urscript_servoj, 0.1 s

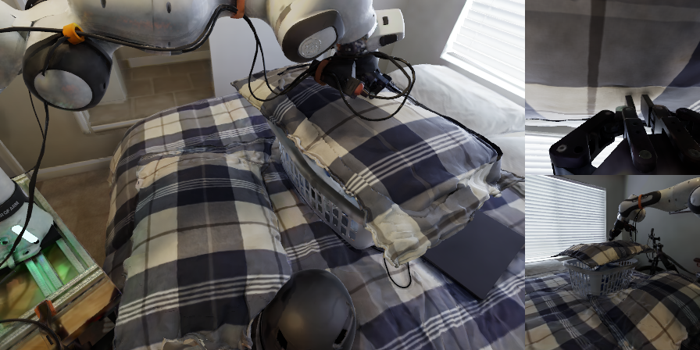R joints -43 56 14 -45 1 134 -24, 761 -521 389, 57 -16 -81, 26 97 -2, 15. Camera 81 -727 721, 56 45 -69, 64 -76 2
servoj([-0.7580, 0.9755, 0.2522, -0.7866, 0.0130, 2.3461, -0.4190])
rq_move(212)

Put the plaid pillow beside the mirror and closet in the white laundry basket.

servoj([-0.7618, 1.0014, 0.2723, -0.7845, 0.0323, 2.3747, -0.4452])
rq_move(255)
